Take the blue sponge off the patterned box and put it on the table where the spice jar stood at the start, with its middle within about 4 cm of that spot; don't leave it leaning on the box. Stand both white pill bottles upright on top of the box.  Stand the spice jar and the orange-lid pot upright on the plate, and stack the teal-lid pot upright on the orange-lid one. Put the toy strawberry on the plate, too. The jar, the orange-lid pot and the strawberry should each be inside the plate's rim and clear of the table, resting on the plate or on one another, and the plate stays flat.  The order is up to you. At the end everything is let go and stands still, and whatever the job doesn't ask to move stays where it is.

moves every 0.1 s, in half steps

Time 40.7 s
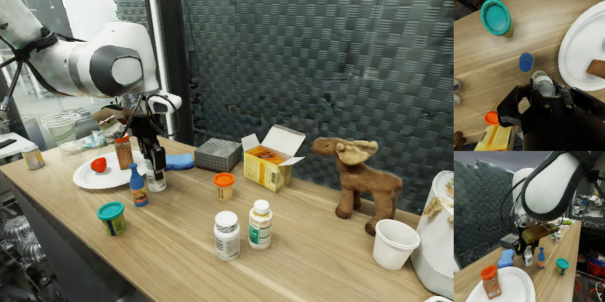C527 R448582385500600500443500582046e408450295

R515432511
R531406522
R558396541
R577396555
R593410567
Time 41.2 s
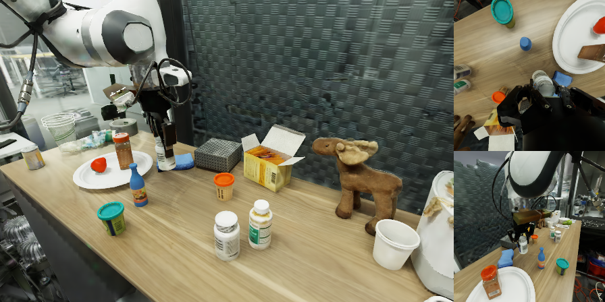C527 R457568392502600500444501583046e409451295

R601428577
R605448586498496505490
R607464590499494507490
R600486589500494506490
R591502583500494506490
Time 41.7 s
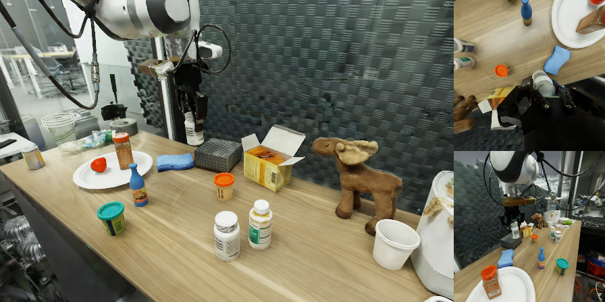C527 R475558405503600499445502583046e416461303

R567524563500494506490
R545540546500494506490
R526538530502494506490
R514528518502494506490
R508514510502494506490
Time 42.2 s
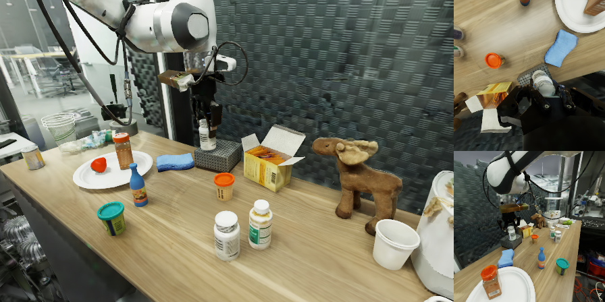C527 R482566411502600498445502583046e421474310

R507504506502494506490
R506500504504494505490
R504500505503494503490
R503498503503494503490
R503498503503494503490
R503498503503494503490
R503498503503494503490
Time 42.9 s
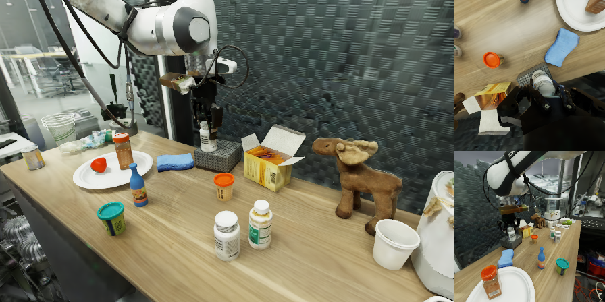C527 R482568412502600498444502583046e421475311

R503498503503494503490
R503498503503496503490
R503498503
R502498504
R500498504
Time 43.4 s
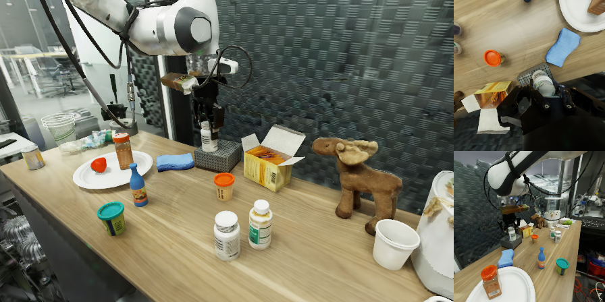C527 R483568411501600498442502582046e422475311

R498498505
R496498506
R495498504
R496498502
hold
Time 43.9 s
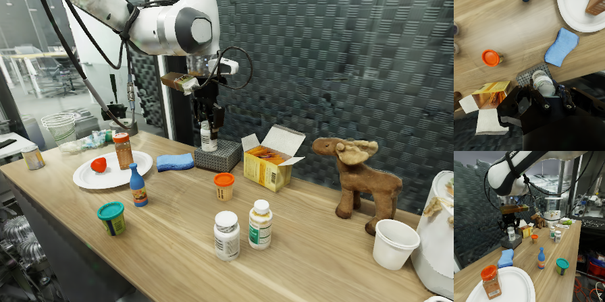C527 R482568412500600500442500582046e422476311

hold
hold
hold
R501500497500500500518
R499504498500500500518
R499502498500500500518
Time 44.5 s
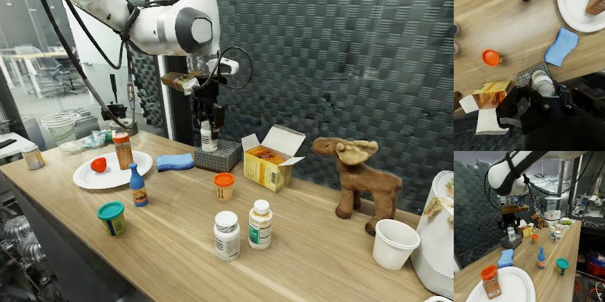C527 R483568412500600500442500582056e422476311

R499500498498500501512
R499478498
R499454498500502500500
R499416492500504500500
R494384481499506498500
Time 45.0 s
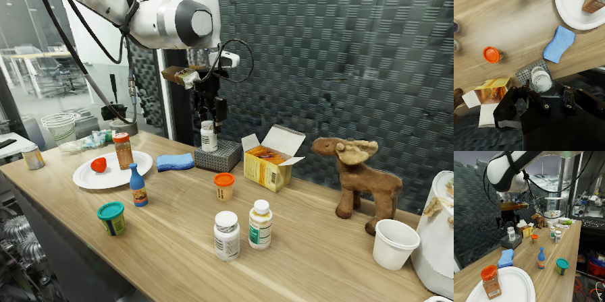C527 R484562414502600502443499582064e422474310

R498370442498508496500
R500370407498510496500
R503412360497512497510
R504456323496512495510
R503498304498512494508
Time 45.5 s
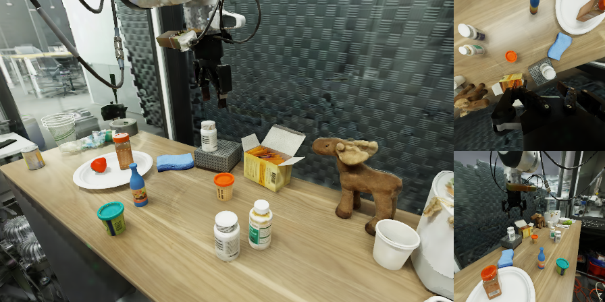C527 R488543403505600504446499584074e419461301

R500526296500510494500
R495542294500510494500
R492546298501508493500
R489548303501508493500
R489548307503506492500
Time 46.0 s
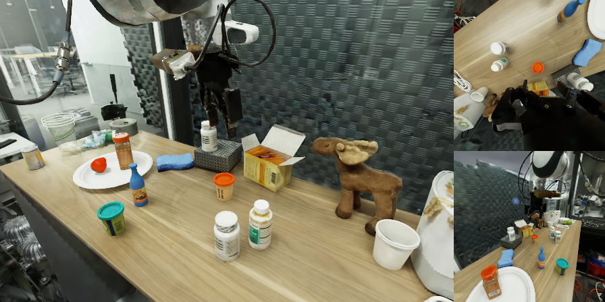C527 R494550372509599505453500588074e413446283

R490550309503506492500
R491552313503506492500
R491552326503506492500
R489552342502504495500
R485550381
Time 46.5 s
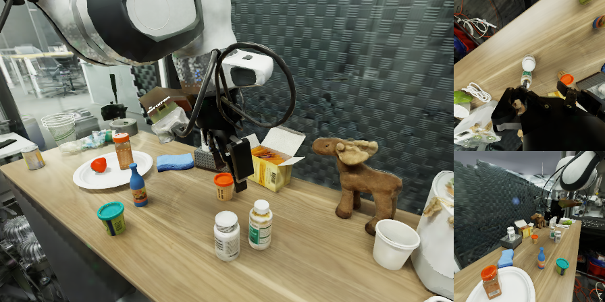C527 R497561340514599507458500591074e408439271

R482546414501500497500
R479530450
R480516472
R482504484
R486498486
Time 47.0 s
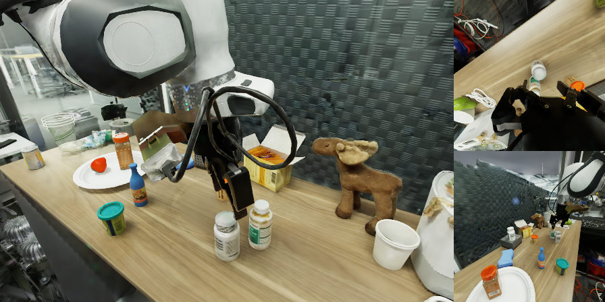C527 R497566333515599507459500591074e408439270

R486498486
R486498486
R489498489
R493498494
hold
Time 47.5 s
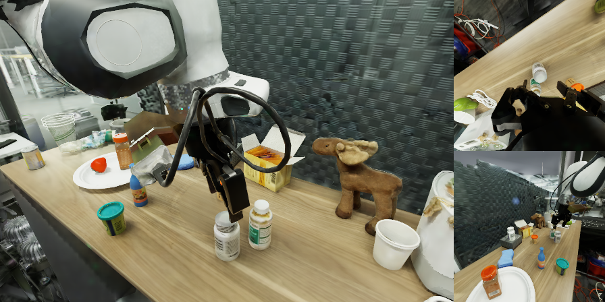C527 R495566331515599507458500591074e406438268

hold
R502502504
R502502504
R502502504
R503502503
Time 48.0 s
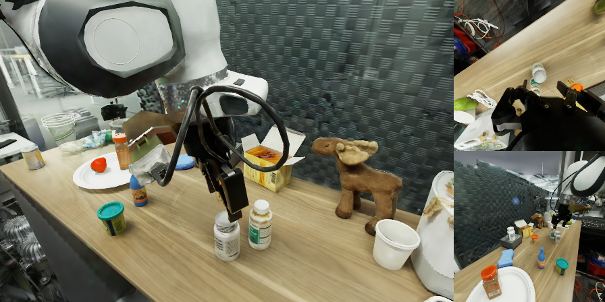C527 R494565331515599507458500591074e406438268

R503502503
R503502501
R503502501
R503502501
R503502503
R503502503
R503502503
R503502503
R503502503
R503502503
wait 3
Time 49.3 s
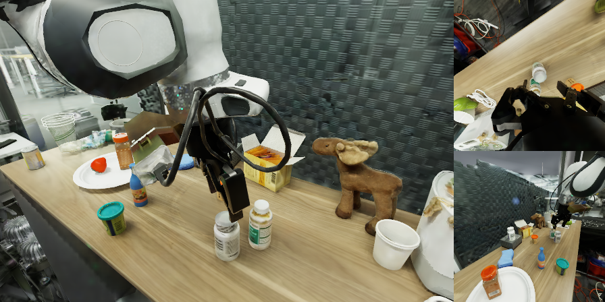C527 R495566332515599507457500591074e407438269

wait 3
R501526497
R501550497
R501574497
R500590496
R498586494
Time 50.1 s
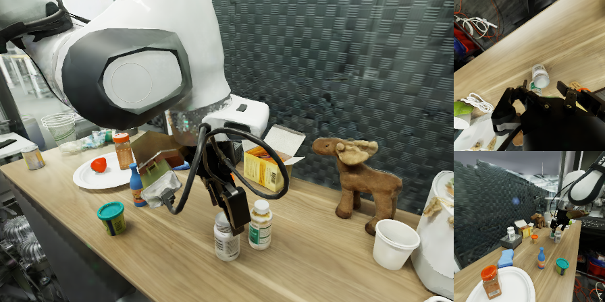C527 R496573332515599507457500590074e411440272

R497576493
R496548495
R498524494
R498506496
R498496496
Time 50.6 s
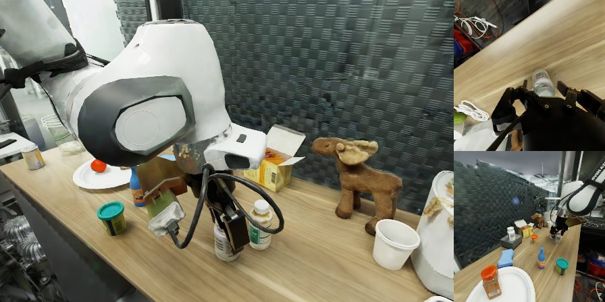C527 R495584332515599507457501590074e416444276

R498496496502502499460
R498496496502502499460
R498496494500502500460
R496496495500502500460
R496496495500502500460
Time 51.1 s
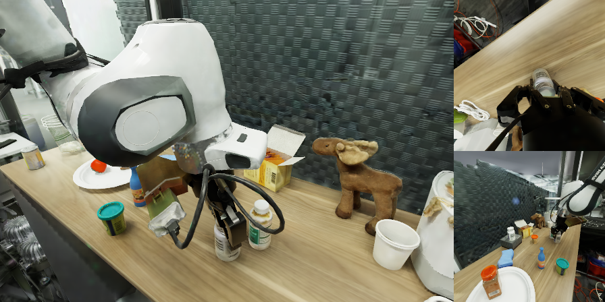C527 R496583332516599507457500590047e416444276

R494498496500502500460
R494498496500500500460
R494496496500500500460
R495496498
R497498499
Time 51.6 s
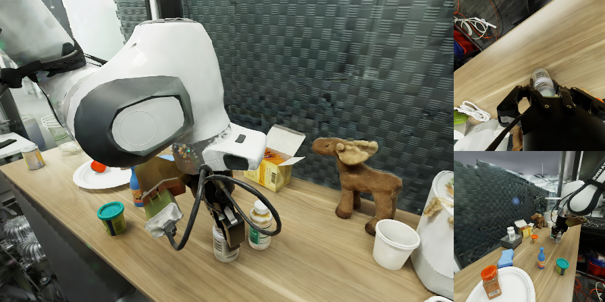C527 R495583331515599507458500591047e415444276

hold
hold
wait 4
R500474500
R500450500
R500410500
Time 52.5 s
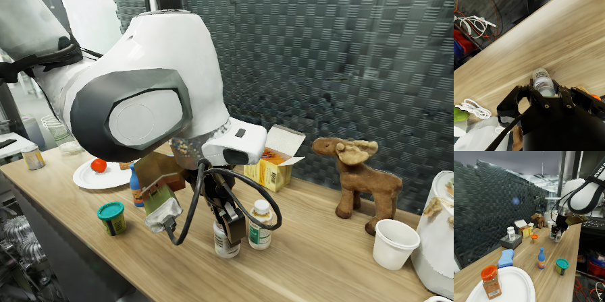C527 R496580332517598508458500591047e413442274

R495378498
R494348500
R494330507
R500328526
R504334546
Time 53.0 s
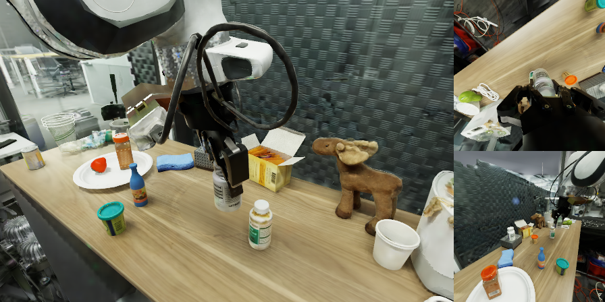C527 R496556333517598509458499591047e402436265

R514368585
R523402618495498504490
R531452647495500504490
R539490666493500505490
R543526677492500506490
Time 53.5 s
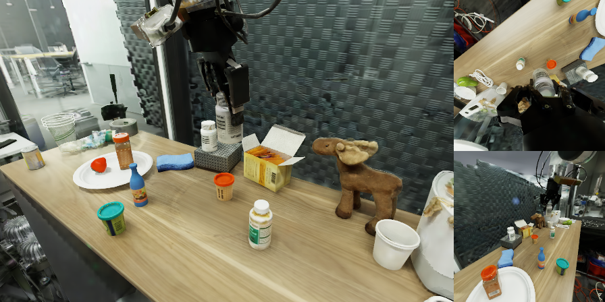C527 R498534354518598510458498591047e403437269

R547546682492500506490
R546560682493500505490
R541564682493500505490
R533568679493500505490
R526570678493500503490
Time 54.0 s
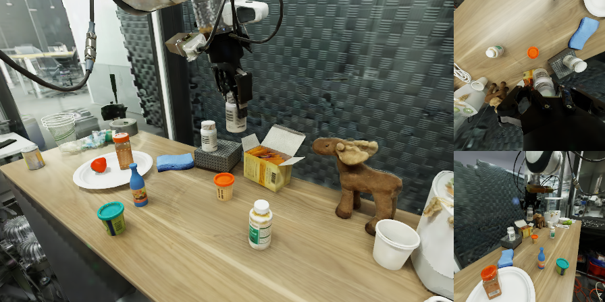C527 R502542385517598510457498590047e415450289

R515576671494500502490
R506580666494502502490
R493584644494502502490
R484586624
R483582589
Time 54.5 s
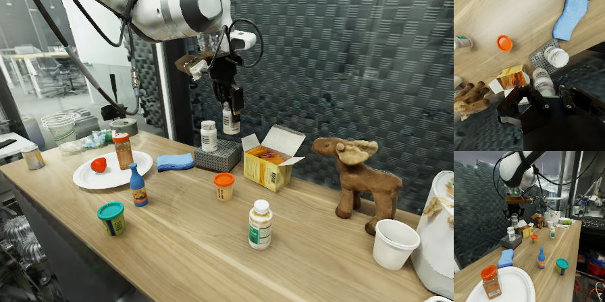C527 R500554409516598509458499591047e421468305

R483574563
R491560536
R496546521
R501536513
R502530510
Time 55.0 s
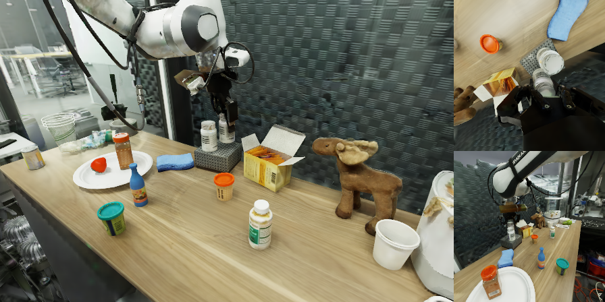C527 R496563416516598508458500591047e422476311

R501528508
R502528510
R502524510
R502522510
R503518512
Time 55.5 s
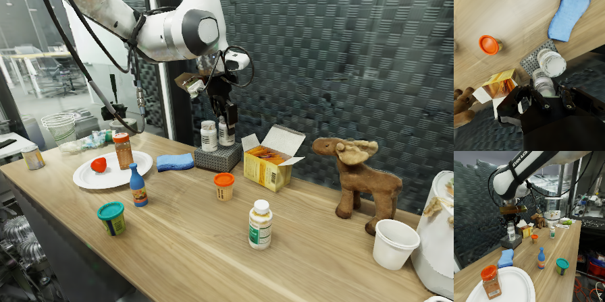C527 R496565415515599507458500591047e422477311

R503516512
R503516512
R503516512
R502514510
R502512510
R502506506
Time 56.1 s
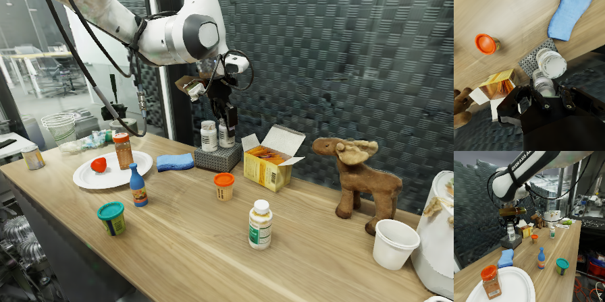C527 R496568417516599507458500591047e423479312

hold
hold
R501496497
R498496496
R498498494
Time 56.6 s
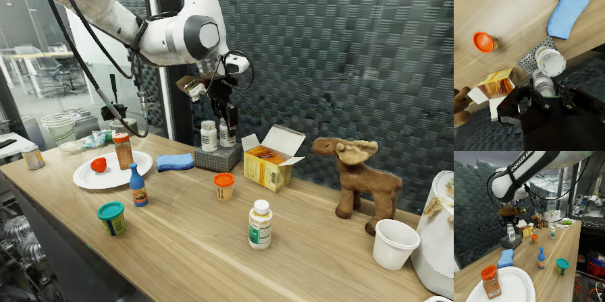C527 R497567417516598507458500591047e423480313

R498500494
R498500494
R498500494
R498500494
R498500494
R498500494
R498500494
R498498496
R498498496
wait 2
R499500498500500500518
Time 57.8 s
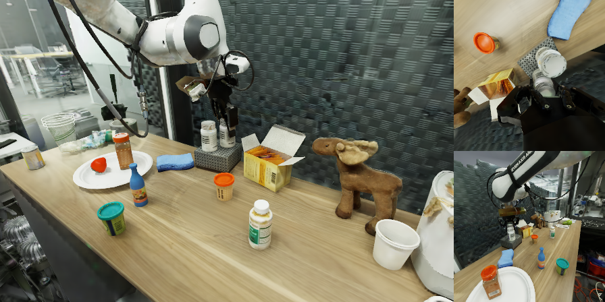C527 R497568417516599507458500591047e423480313

R499504498500500500517
R499502498500500500518
R499500498500500500512
R499478498500494500500
R499458498498488501500
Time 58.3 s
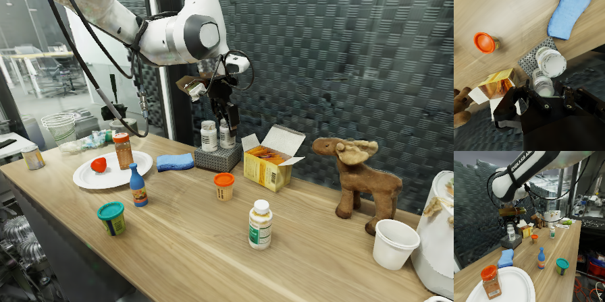C527 R497567417516599507458501591064e423479312

R498420494496472502500
R498392494495456504500
R497378473492438506500
R497378451492424508500
R495434415490418508514
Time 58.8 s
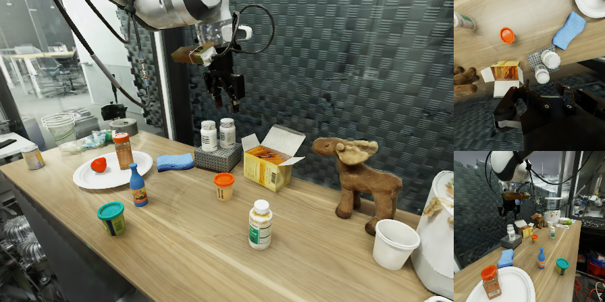C527 R497548412512599507433503574065e423472307

R492492386490414508514
R484550368489412509513
R478582364490412508500
R476596369492412508500
R476598374494412507500
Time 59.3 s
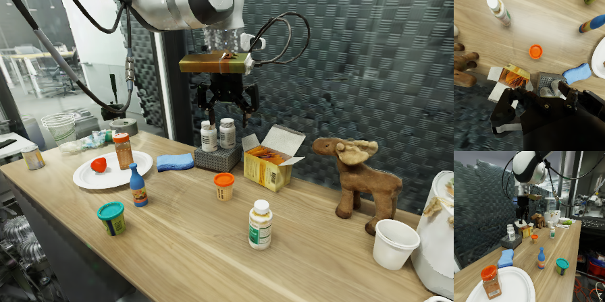C527 R496556389502600501405502531079e425461295

R477594386495420504500
R479588398499428503500
R483574429500446500500
R488562455504462498500
R493536483506476498500
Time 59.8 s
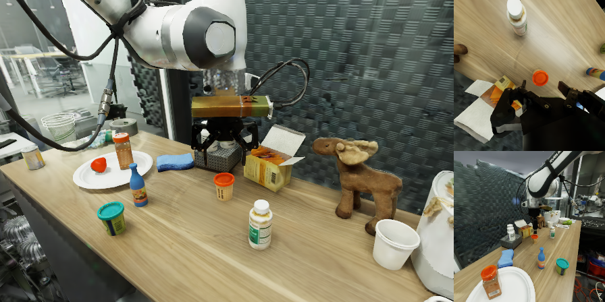C527 R494572373498600497400498496079e427457289

R497516499506486498500
R502500506507490495500
R506494508507494495500
R506496508507494495500
R506496508506494498500
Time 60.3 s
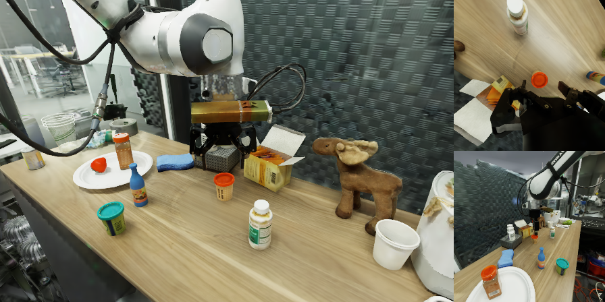C527 R493573372499600498400499493079e427457288

R505500507506496498500
R503500503
hold
hold
hold
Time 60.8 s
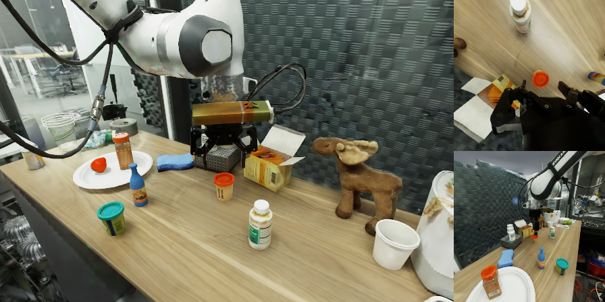C527 R494573373500600500400500491079e427456288

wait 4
R500528504
R500558506
R502580506
R504594505
R508574503
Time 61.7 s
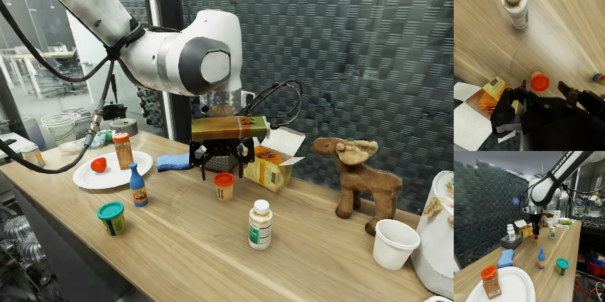C527 R492582373499600501400499491079e428459289

R510548504
R513524505
R513510505
R513506505497502497460
R513506505497502497460
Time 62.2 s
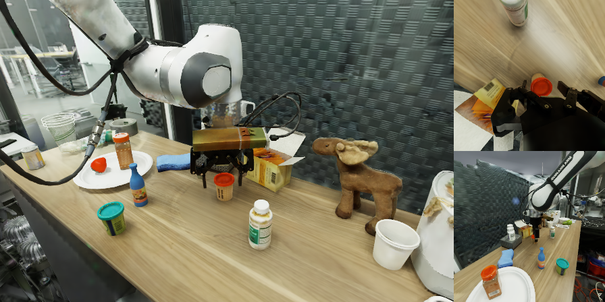C527 R492585373499600501400499491077e430461290

R511506506497502497460
R509508507497502499460
R505508507497502499460
R502508504498502501460
R494484500498502501460
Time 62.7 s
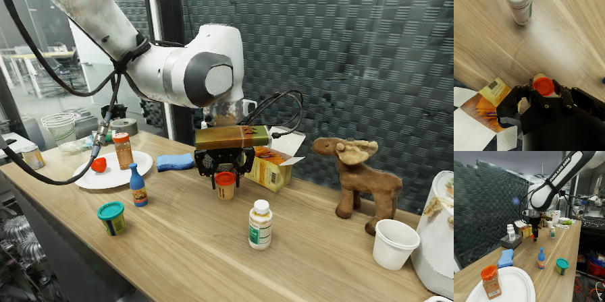C527 R494585374501600501400501491050e430461291

R488462498498500501460
R453442507
R419426514
R375426522
R342434522
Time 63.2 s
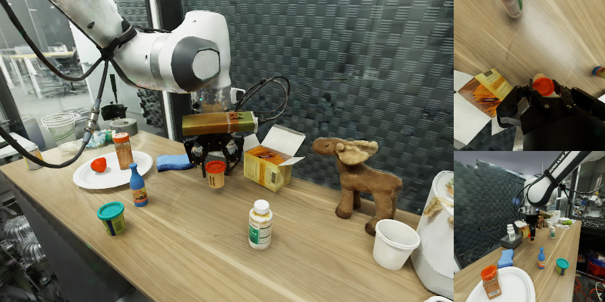C527 R486579380501600501400501491050e425458292

R326448518
R322460514
R324468510
R331472510
R333478511
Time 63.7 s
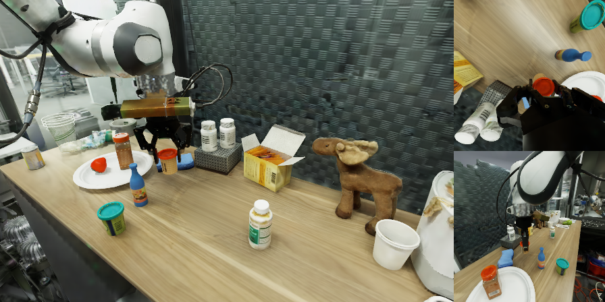C527 R454574388500600499400500491050e414451293

R337480514
R341488514
R348494515
R366506512
R385514509
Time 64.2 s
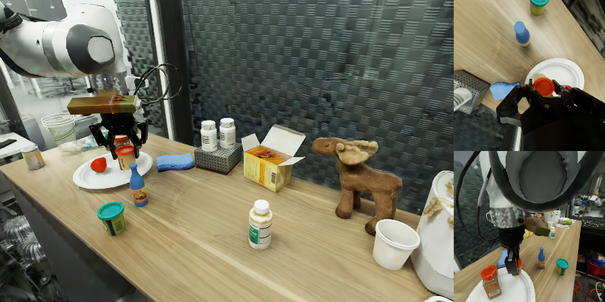C527 R425575395500600499400500491050e406449295

R418528501
R446538496
R474540494
R490538491
R497528493
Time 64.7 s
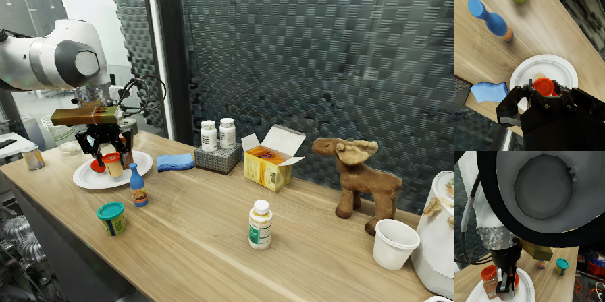C527 R416582396500600499400500491050e404451298

R499522492
R499514492
R497510493
R497504493
R497500493
